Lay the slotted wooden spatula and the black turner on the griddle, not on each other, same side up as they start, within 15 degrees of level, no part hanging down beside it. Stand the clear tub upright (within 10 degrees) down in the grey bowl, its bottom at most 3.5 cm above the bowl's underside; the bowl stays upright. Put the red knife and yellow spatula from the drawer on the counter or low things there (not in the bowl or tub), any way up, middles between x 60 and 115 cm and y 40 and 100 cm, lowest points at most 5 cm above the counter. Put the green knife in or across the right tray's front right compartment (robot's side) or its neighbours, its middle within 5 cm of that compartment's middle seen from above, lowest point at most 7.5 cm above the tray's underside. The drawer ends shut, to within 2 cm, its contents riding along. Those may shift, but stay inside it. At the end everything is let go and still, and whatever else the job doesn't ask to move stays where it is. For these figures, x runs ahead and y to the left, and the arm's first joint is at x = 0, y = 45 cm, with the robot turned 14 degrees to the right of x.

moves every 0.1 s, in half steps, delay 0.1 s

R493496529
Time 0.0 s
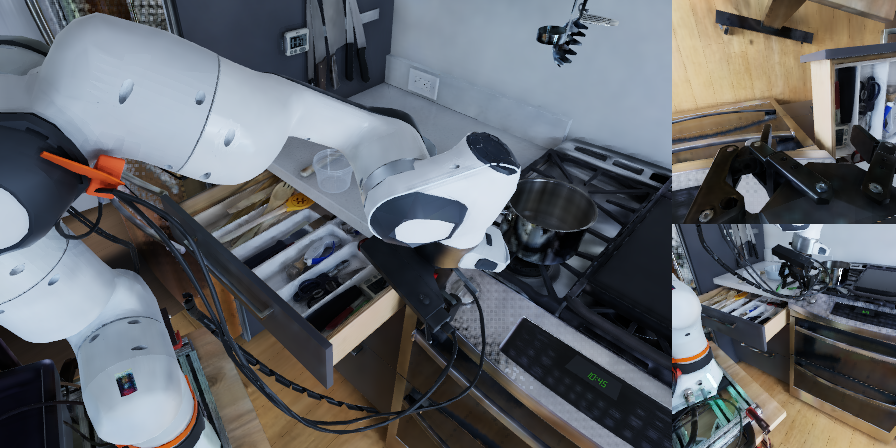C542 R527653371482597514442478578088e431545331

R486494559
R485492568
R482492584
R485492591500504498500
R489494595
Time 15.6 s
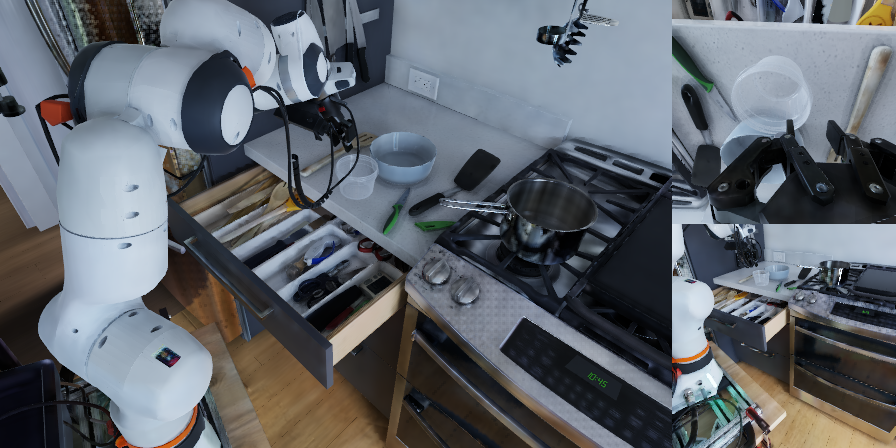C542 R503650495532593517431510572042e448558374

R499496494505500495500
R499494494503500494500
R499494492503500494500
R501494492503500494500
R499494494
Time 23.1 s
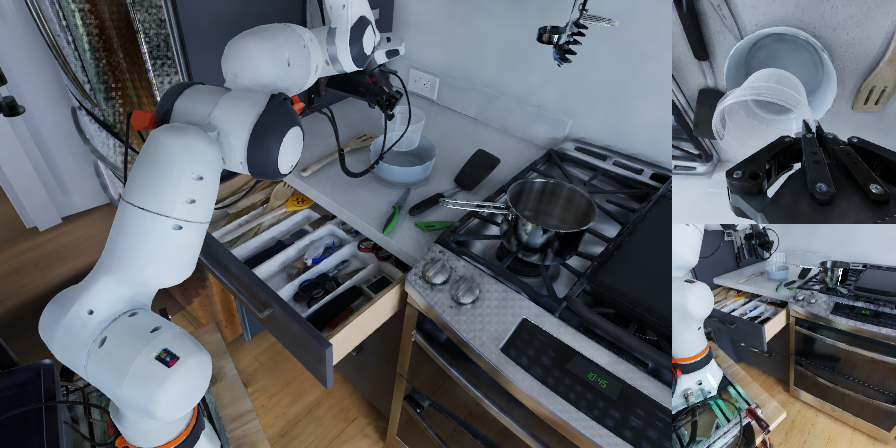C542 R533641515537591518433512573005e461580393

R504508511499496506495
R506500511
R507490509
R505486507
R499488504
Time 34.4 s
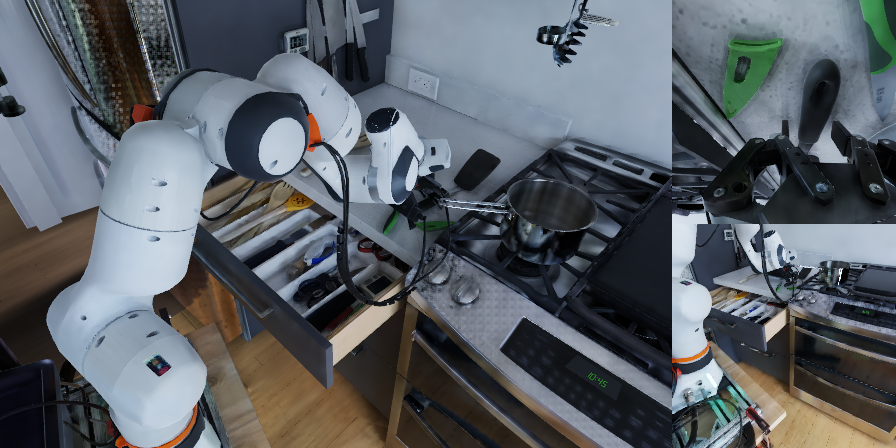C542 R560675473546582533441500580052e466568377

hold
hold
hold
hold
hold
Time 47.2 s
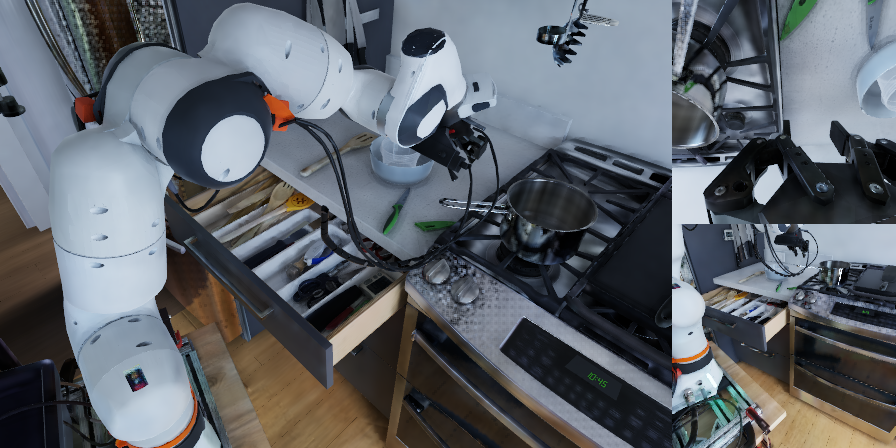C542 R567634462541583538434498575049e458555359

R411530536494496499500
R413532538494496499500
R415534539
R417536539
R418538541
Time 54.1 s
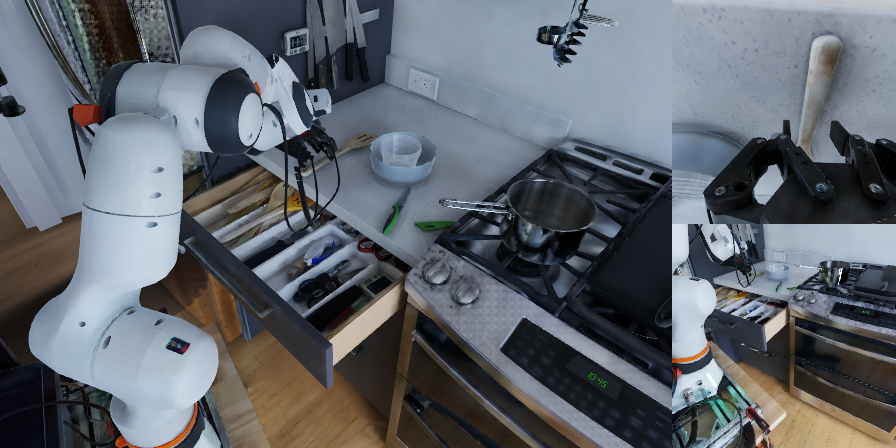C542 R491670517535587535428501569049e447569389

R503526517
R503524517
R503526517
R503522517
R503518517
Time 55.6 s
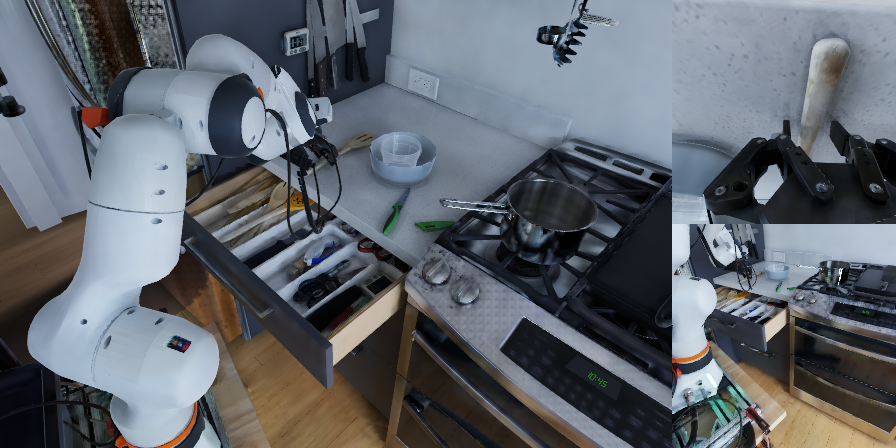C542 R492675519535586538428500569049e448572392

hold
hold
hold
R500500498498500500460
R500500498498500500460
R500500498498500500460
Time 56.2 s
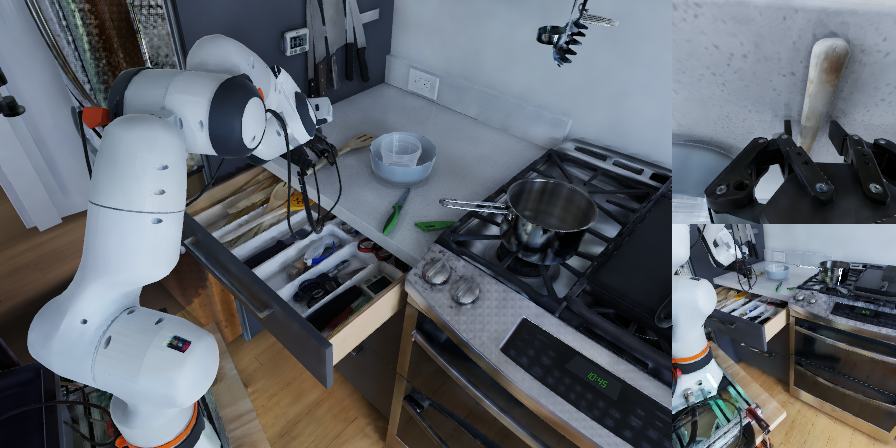C542 R492675519535586538428500569042e448572392

R500500498498500500462
R498500498498500500472
R498500498500500500479
R498500498500500500479
R498500498500500500479
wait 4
R498476498
R498454498
R508418489
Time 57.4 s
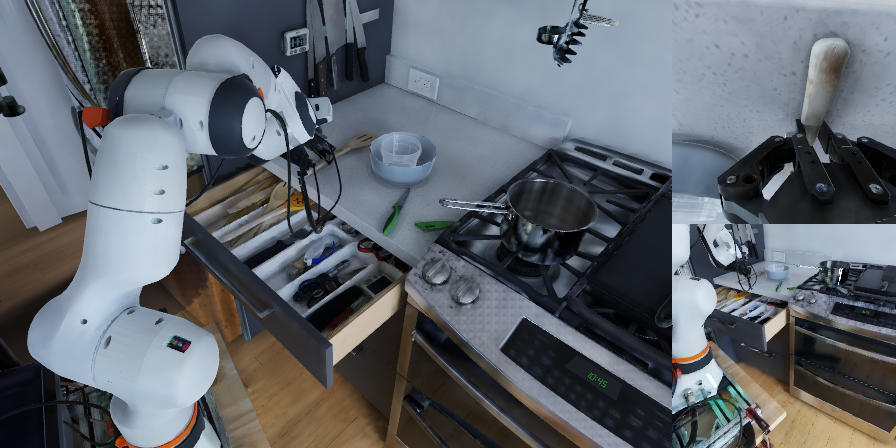C542 R492675519536586537428500569021e448572391

R518388479
R532386463
R545396449
R551420435
R553440426
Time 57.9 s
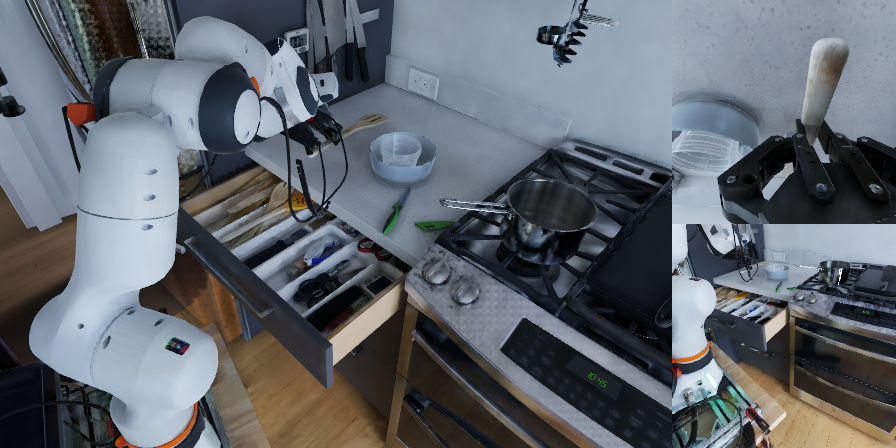C542 R498657517538585538429501570021e447566385

R549454421497498506490
R549458421497498506490
R547460421499498506490
R547462421499496506490
R549464421
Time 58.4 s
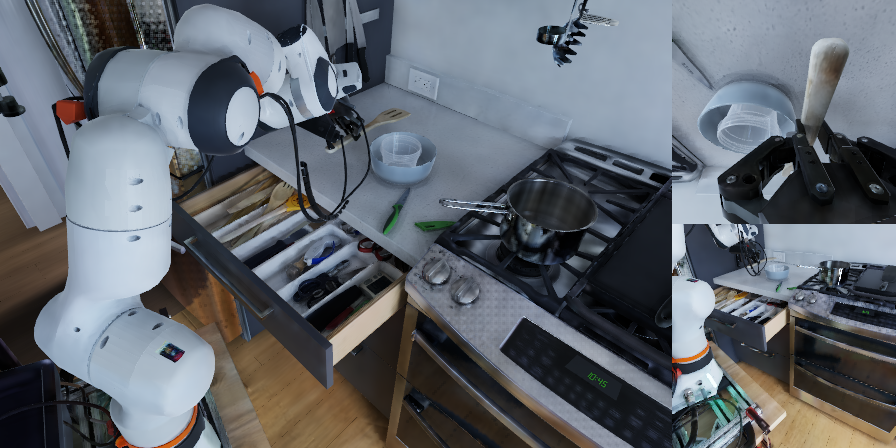C542 R511649506538585536429501571021e449560377

R551464421
R553466424
R553466424
R553468426
R552468427
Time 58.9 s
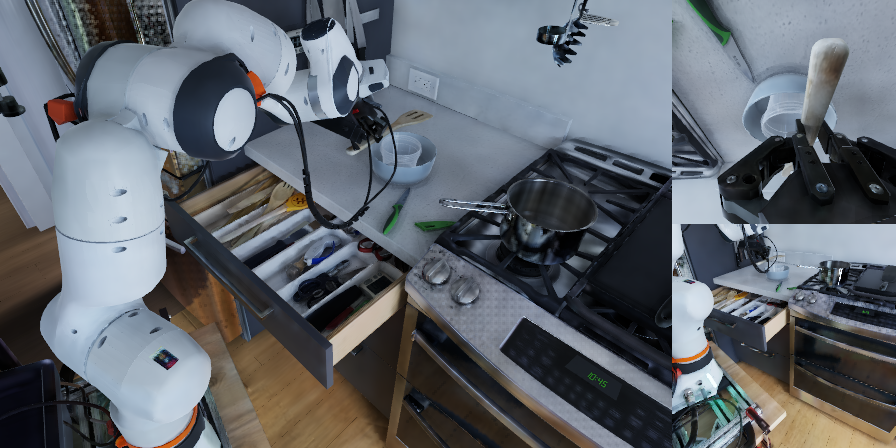C542 R524643494537586535429502571021e450556370

R554468430
R554468430
R556470430
R558470430504498501490
R558472430
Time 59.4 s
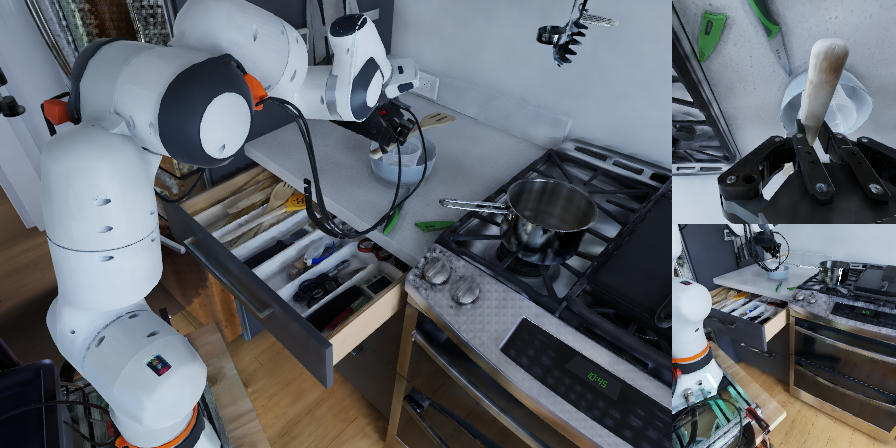C542 R537638482537586535429502571021e451554364

R558472430
R560474431
R562474429
R565474427
R565474427
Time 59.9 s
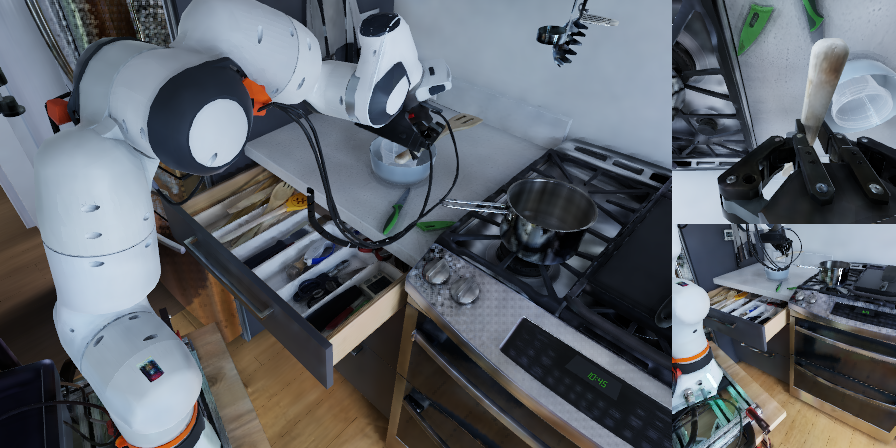C542 R550634471537586535429501571021e452553360

R564474429
R566472432
R569472434
R571472439
R572472441
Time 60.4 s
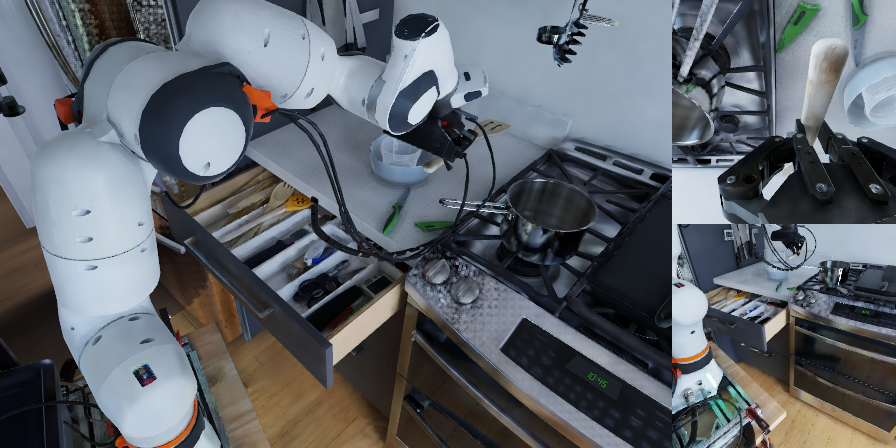C542 R563631458537586535429502571021e454553357

R576474442
R578476444
R582480446
R586484447
R587486449
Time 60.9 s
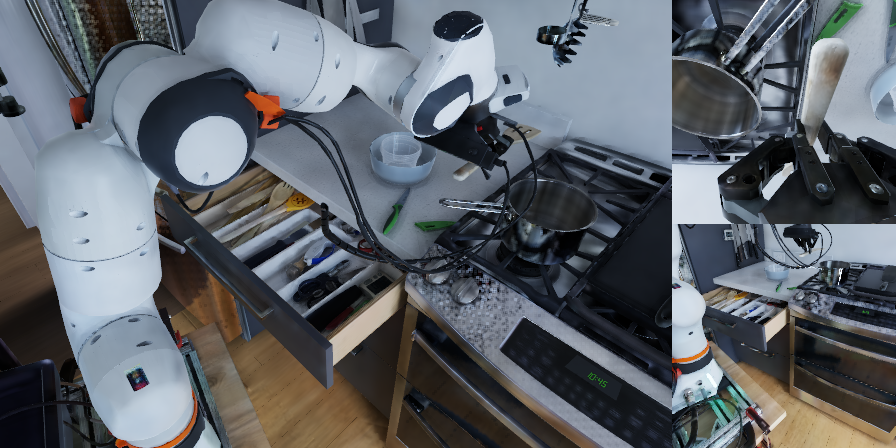C542 R576627446537586535429502571021e457553355

R589488450
R591488450
R591490452
R591492452
R593492452
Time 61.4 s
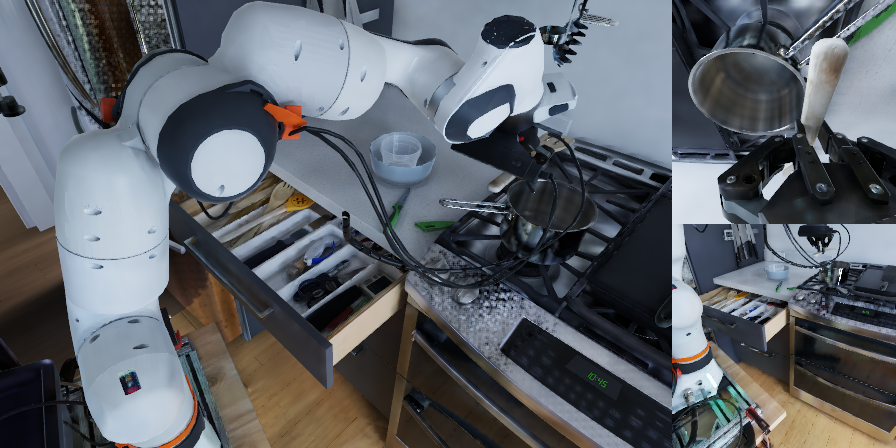C542 R588626436536587534429502571021e462555355

R593494452
R595496453
R597500453506498499490
R597500453506500499490
R599506453506498499490
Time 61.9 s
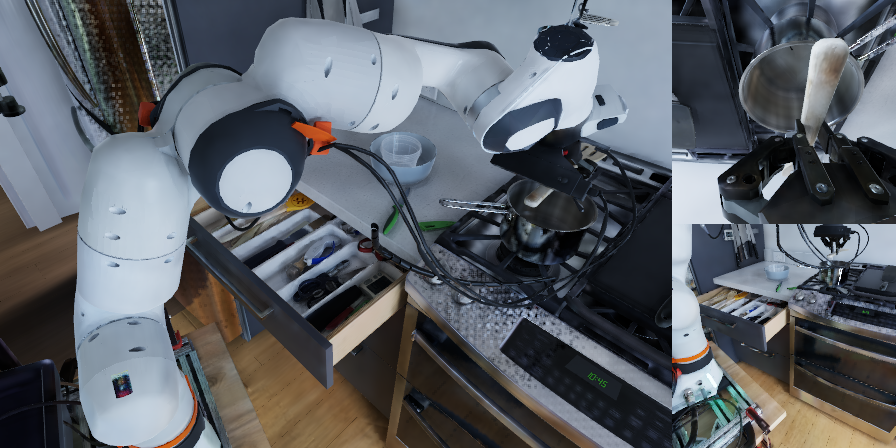C542 R604627424536587534430501571021e471560355

R599508453506498499490
R598510455506498499490
R600518456506498499490
R600522458507498497490
R600526460507496497490
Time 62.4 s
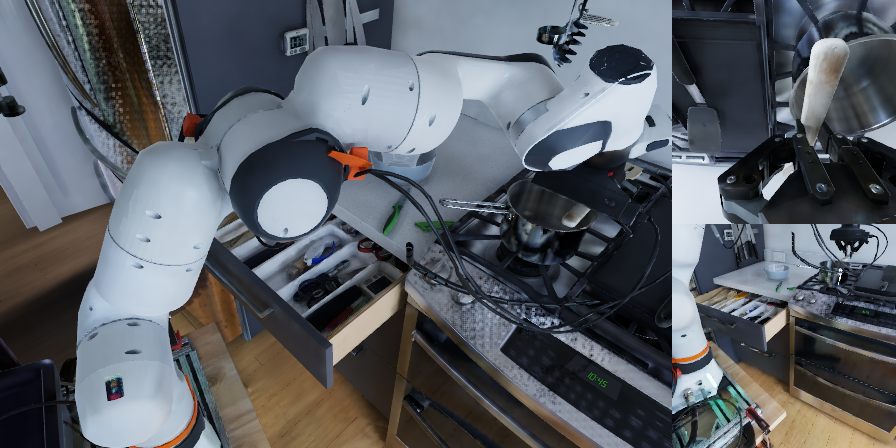C542 R618630414536587533430501572021e481568355

R595534463507496497490
R593540464507496497490
R590544468507498497490
R585554473507498497490
R579560478509498495490
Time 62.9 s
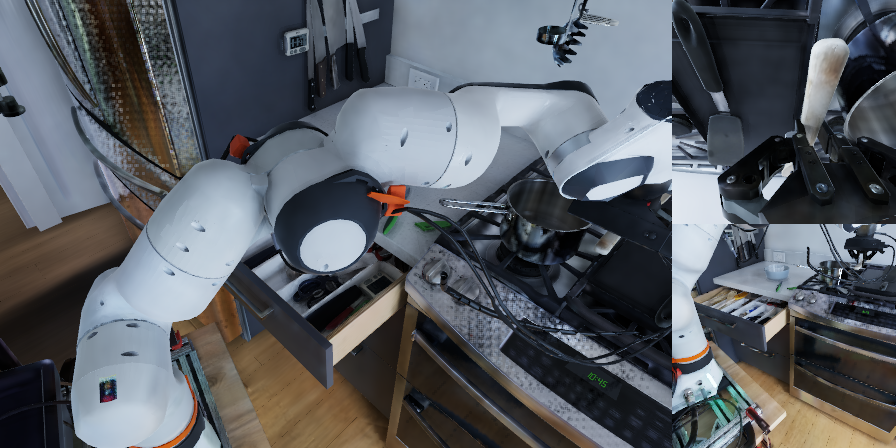C542 R631639405535588533431501572021e492579354

R569558485509496495490
R557544489509496495490
R545534495509496495490
R535526500509498495490
R528520503509498495490
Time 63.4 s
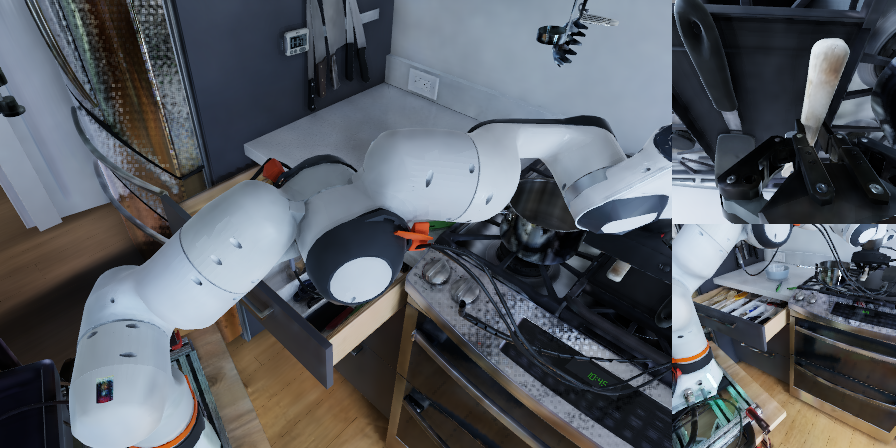C542 R639651402535588532430501572021e499590354

R524516502509498495490
R522510500509498493490
R522508500509498493490
R522506500509498493490
R522506500509498493490
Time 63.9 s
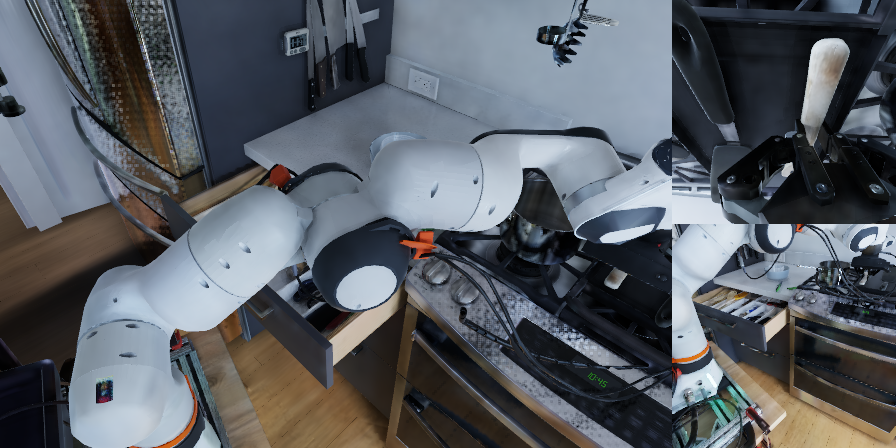C542 R640656402534588533430500572021e501594354

R522508500509498493490
R520510499507498493490
R520508499507500493490
R518504499507500493490
R516502499507500493523
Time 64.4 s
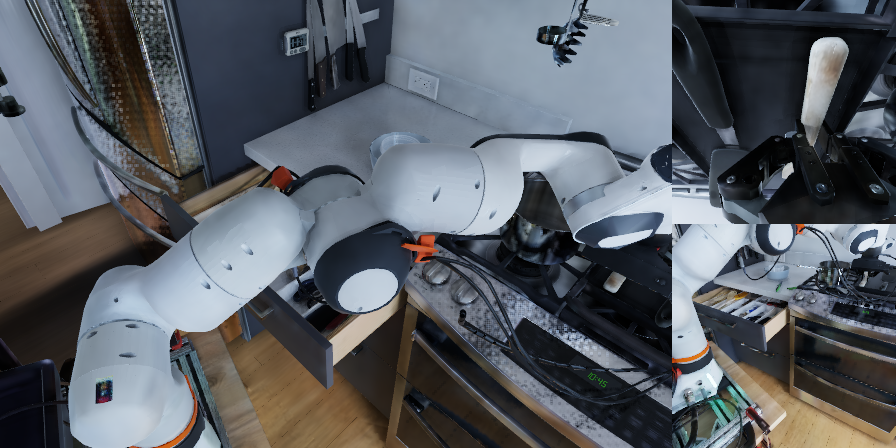C542 R640658402534588533430500571021e501594354

R516500499507498495523
R514498498507498495523
R514498498507498495515
R515496496507500495507
R512496498505500497500
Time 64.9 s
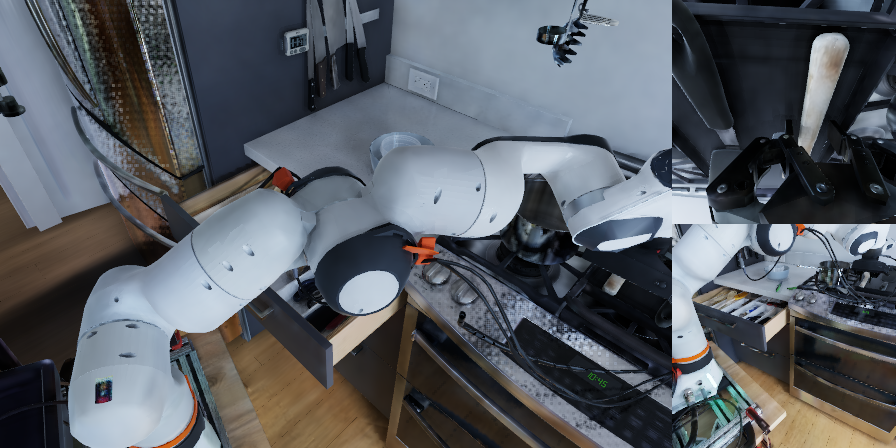C542 R641659402535587535430500571044e502595354

R508496499
R504496503
R501498504
hold
hold
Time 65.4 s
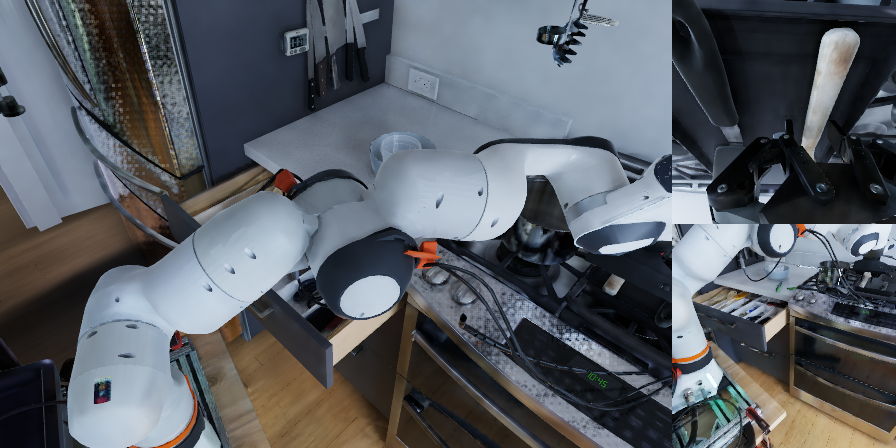C542 R643658402536586536430500571043e502596353

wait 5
R498478498
R496454497
R474442486493500503500
R450436472489500508500
R422444459482502511500
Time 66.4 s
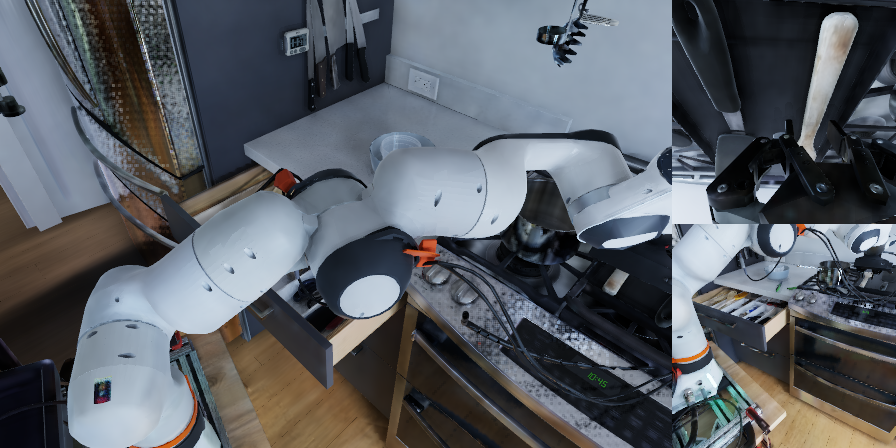C542 R643653402538585537429501571043e501594353

R401454449478502513500
R383466446477504515500
R371474447477504517500
R363482445477506517500
R357486446477506517500
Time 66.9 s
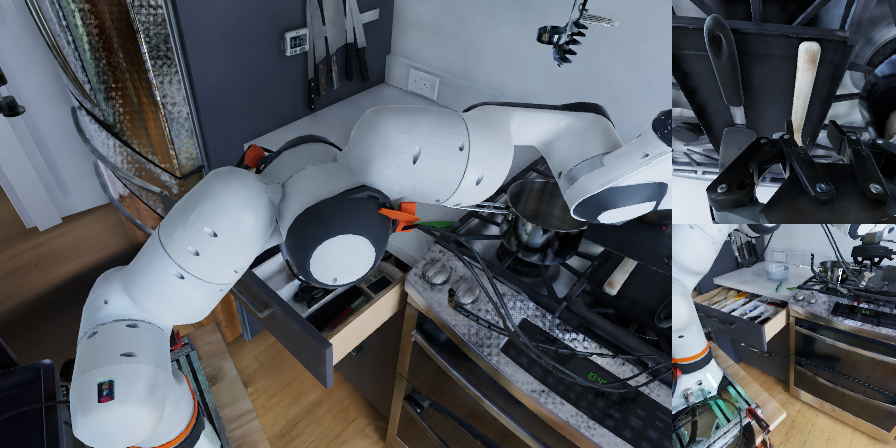C542 R633644397535589530428505569043e493580353

R356490448477506517500
R354494452479506515478
R351498455480506513478
R353500456482506513480
R355504460482506511490
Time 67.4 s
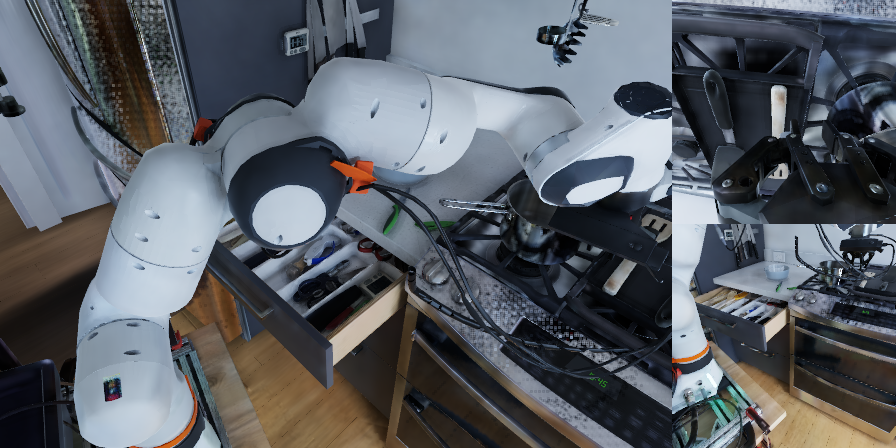C542 R615642393529594520428508569027e480566352

R356506464482506509500
R358508467482506509500
R359512471485506508500
R360516475485506506500
R364518476485506506500
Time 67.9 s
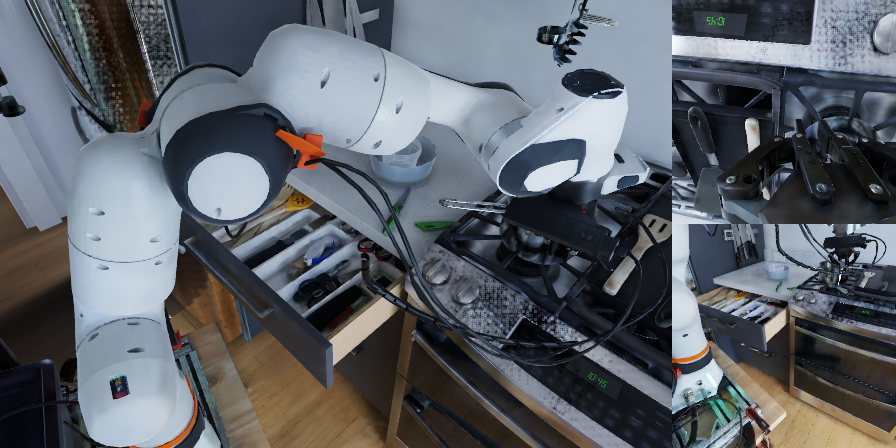C542 R596642391524596511428510568022e467557350

R365522480485506504500
R367524482487506504500
R371526483487506504500
R372528487488506502500
R372530489488504502500
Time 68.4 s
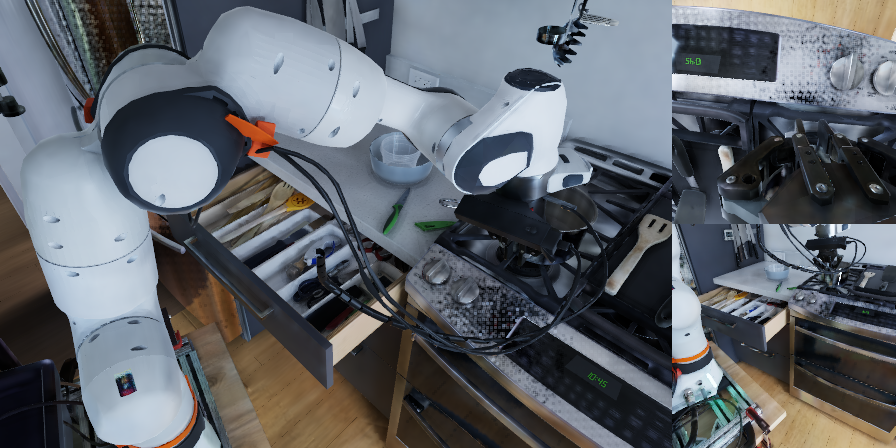C542 R577646392520598504428512568022e456551347

R376532492489504502500
R375534494489504502500
R377536494490504500500
R381536495490504500500
R381538497490504500500
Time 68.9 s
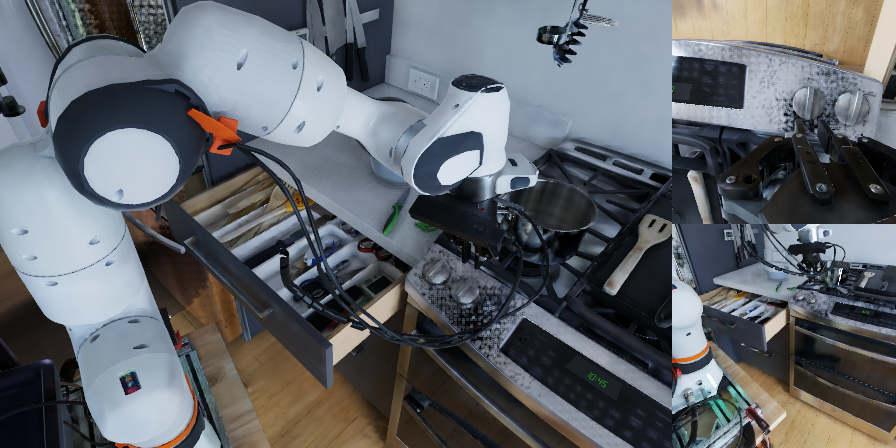C542 R560651395517599499428513568022e448548345

R383540497490504500500
R387542498490504498500
R389544498490502498500
R389546498492502499500
R391544496492502499500
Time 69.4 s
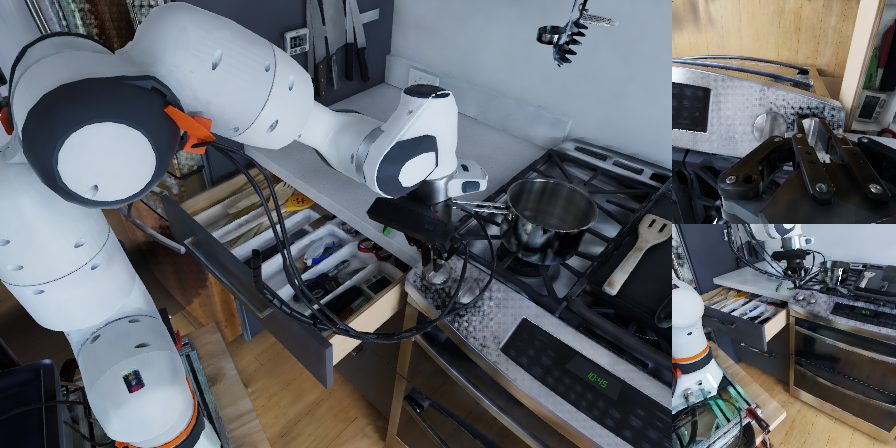C542 R543658400515599494428515567022e442547343

R393546495492504497500
R395546495492504497500
R397548495492504497500
R397550495492502497500
R400552494494502497500
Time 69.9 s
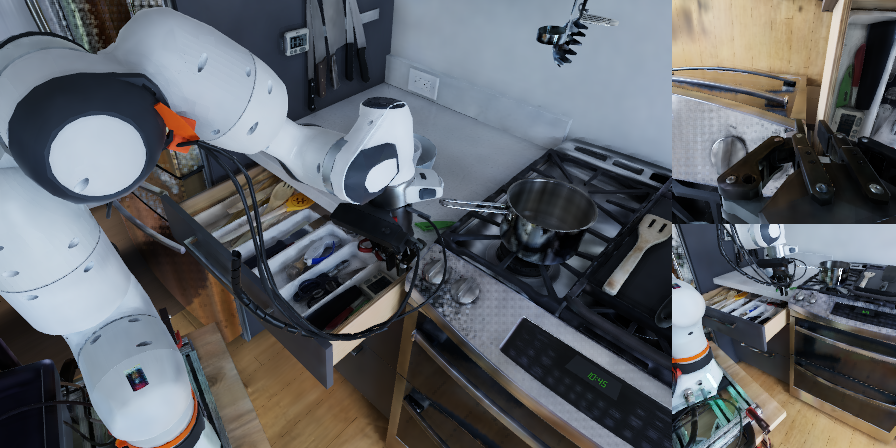C542 R527667404513599491428516567022e438546343

R402552494494502497500
R402552492495504495500
R404554490495504495500
R407554489495502495500
R411560487495502495500
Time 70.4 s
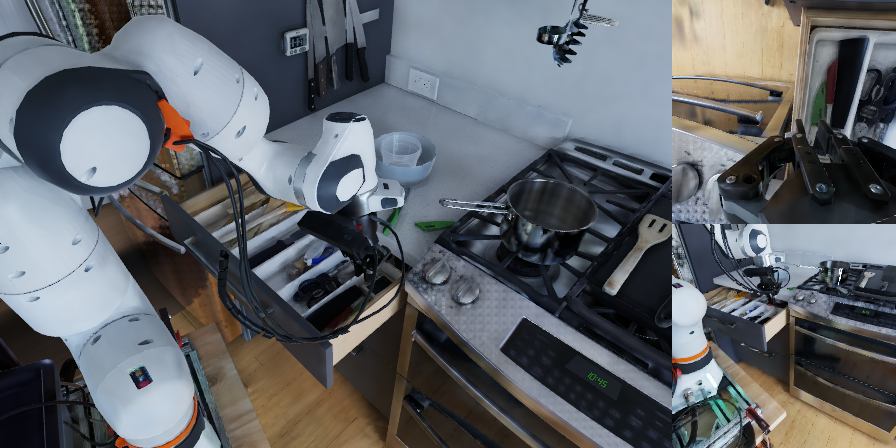C542 R511676409512599489428516567022e436546344

R415566486497502495500
R421572485497502495500
R440586482
R459594477
R476592476
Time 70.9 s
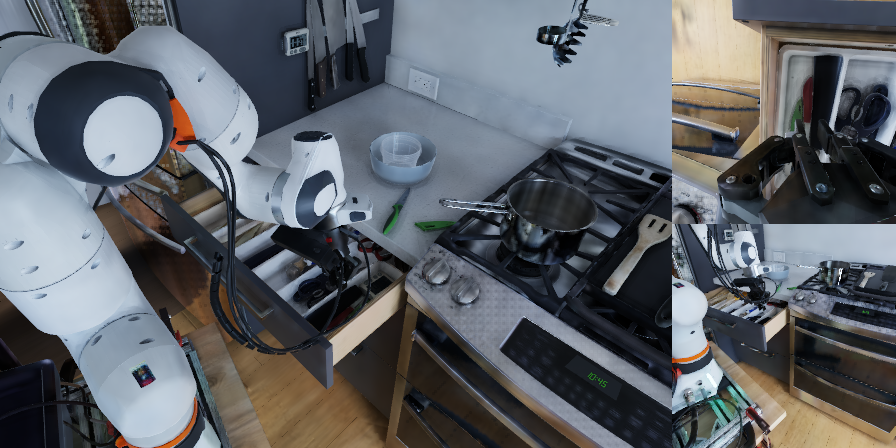C542 R499687411513598489428517567022e437547347

R484580475
R488568476
R492556476
R494546477
R493540479
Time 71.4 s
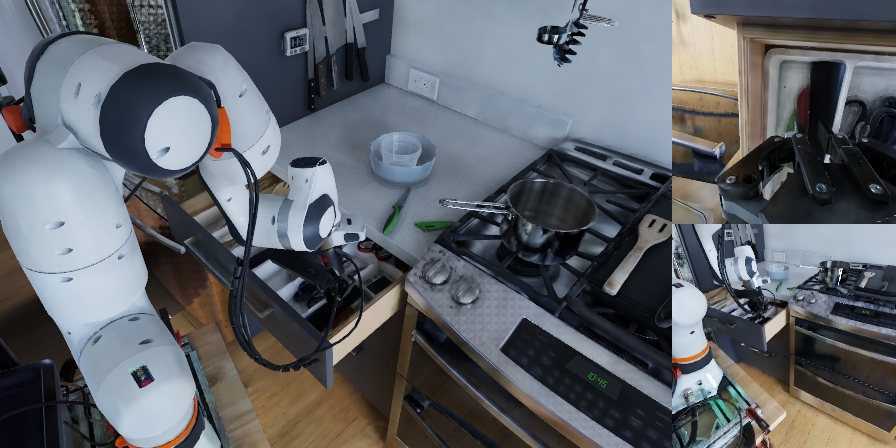C542 R497700411513598488428518567022e445549354

R495534479
R495530481
R497522481
R497520481
R495522481
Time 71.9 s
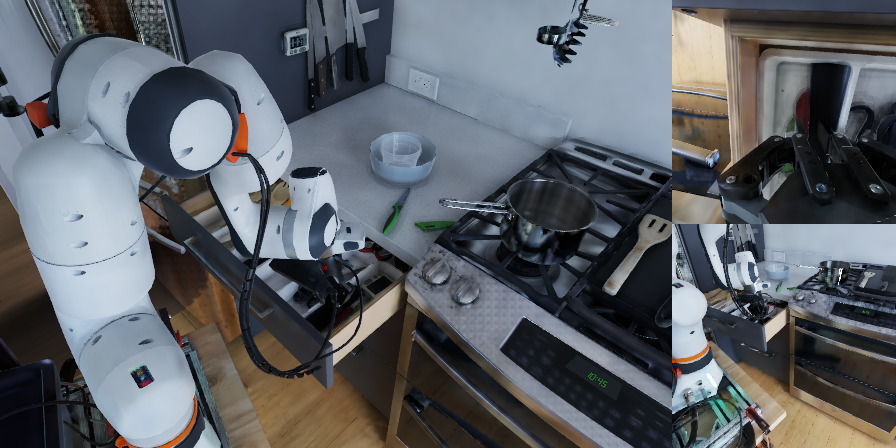C542 R497705411513598488428518567022e449551357

R495522481
R493518481
R493512481
R493508483
R493504483
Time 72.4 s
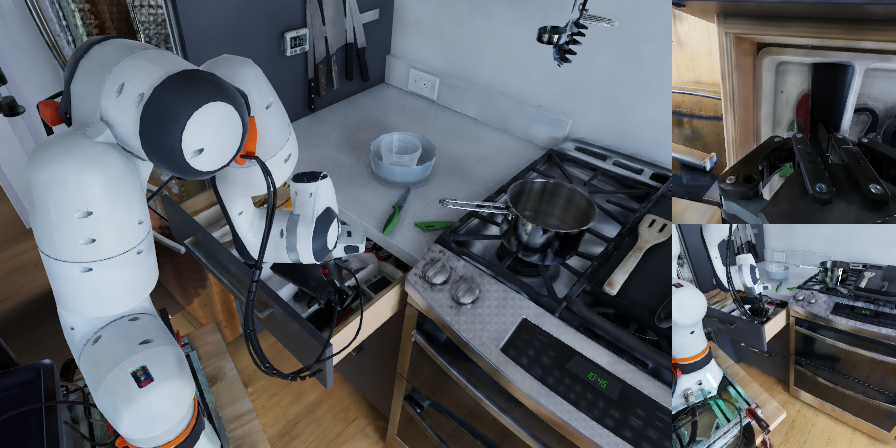C542 R497707411513598488428518567022e451552358

R493504481
R493504483
R490504484
R492502489
R493500493
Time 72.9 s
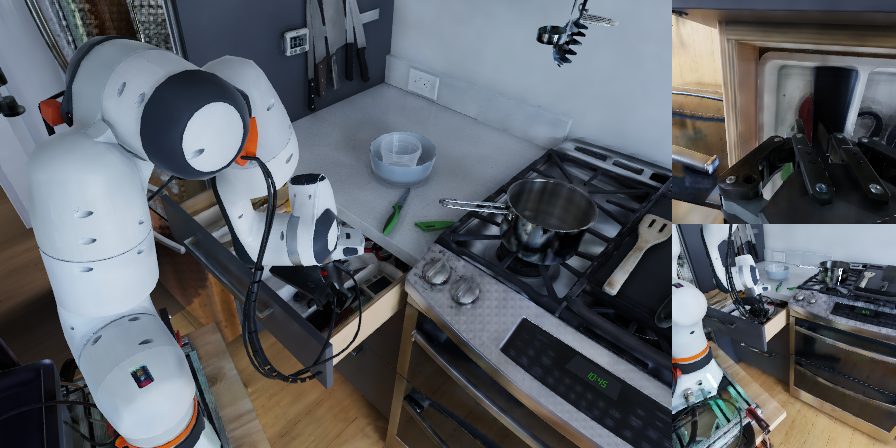C542 R497708409514598487428519567022e452552358

R499496496
R500494498
R502494498
R502494498
R502494498
R500496498
hold
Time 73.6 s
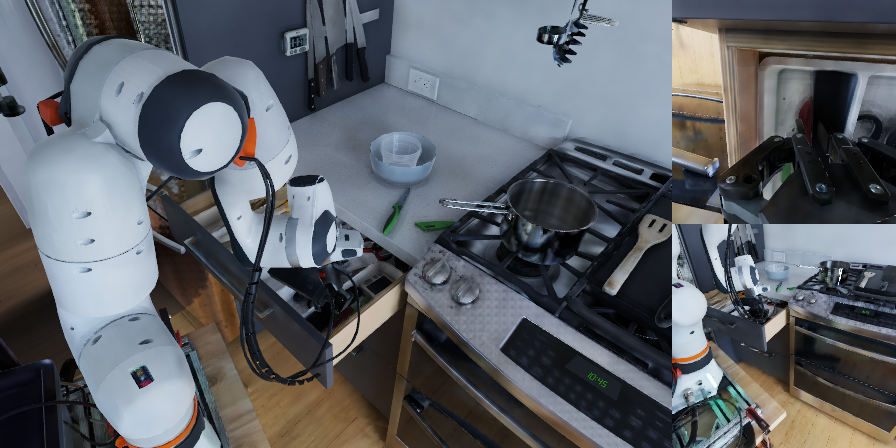C542 R496708409514598487429519567022e451552358

hold
hold
hold
hold
R492500487493502503478
R484500473489502506478
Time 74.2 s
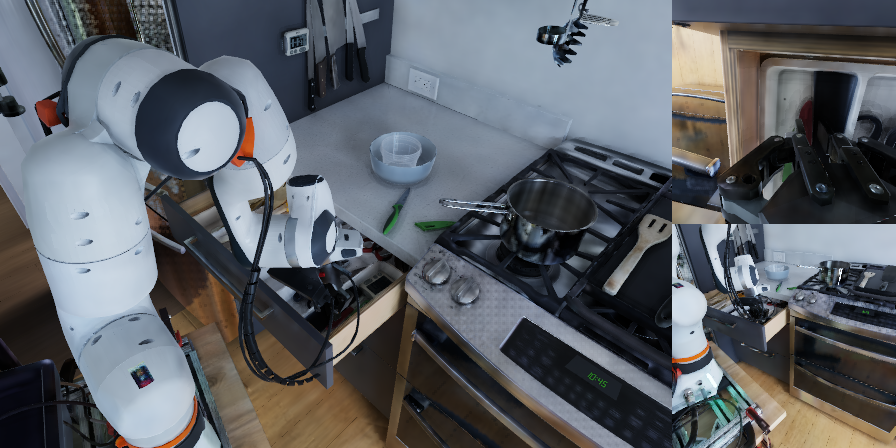C542 R496708408514598487429519567020e451552357

R477500456482504511481
R470498448480504513490
R468500450479504515500
R469502452482504513500
R475510468486504512500
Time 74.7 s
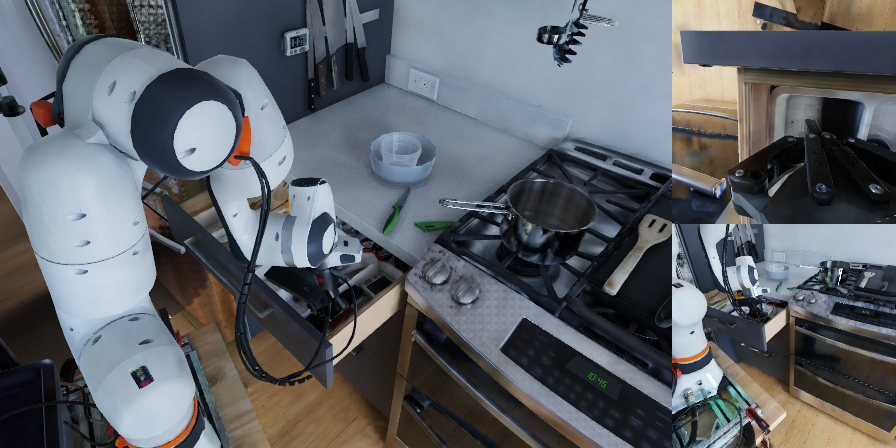C542 R494708401509597479429522567000e450551357

R481518479490502509500
R487526490493502507500
R490532496495500505500
R494538499495500505500
R499542504
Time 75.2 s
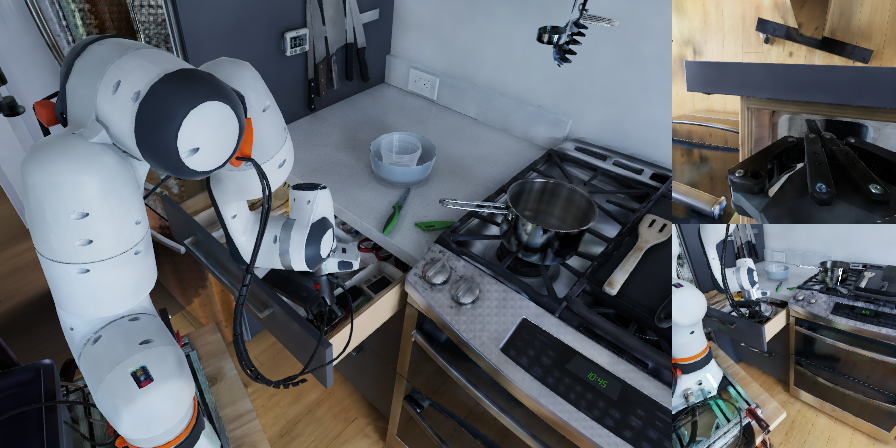C542 R490711396506596473429523567000e451552358

R503534509
R506528511
R499520518505502507500
R494514525510502512500
R487510530514502516500
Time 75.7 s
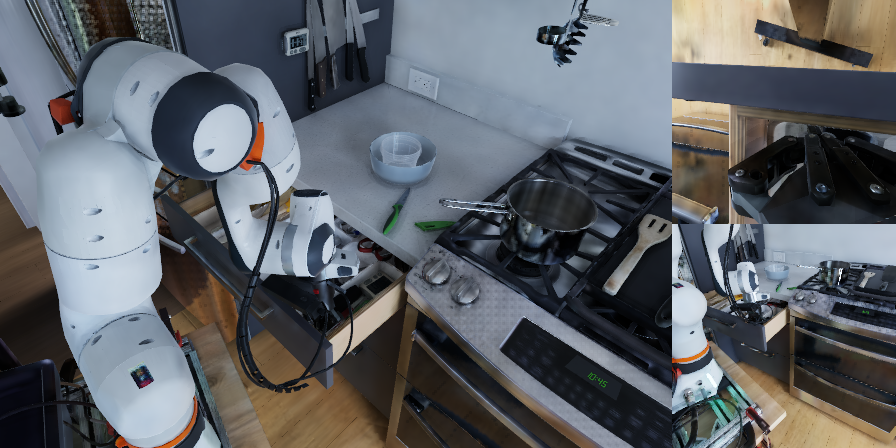C542 R490714396504596473428522566000e454553359

R480508533517502521500
R477504531515500519500
R477502527514500516500
R480492523510500512500
R482484521509500510500
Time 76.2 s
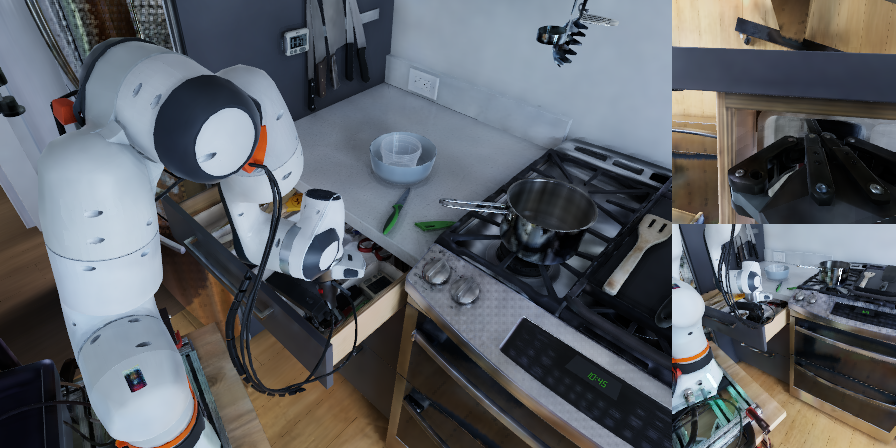C542 R488714400495598481428510569000e454553358

R491476519507498505500
R498468512506498503500
R514470516507498497528
R523476518507500493528
R519484517507500493526
